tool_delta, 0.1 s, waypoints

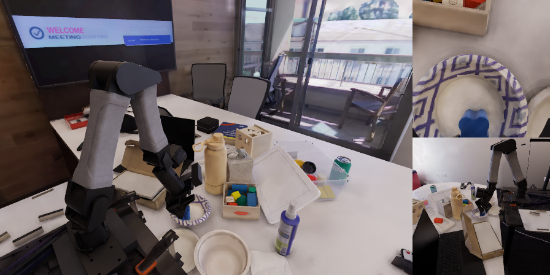R -104 551 526, 46 89 2, 6 -1 -100, 49. Camera 592, -1 44 90, 100 2 0

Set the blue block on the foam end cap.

R507493508501505500488
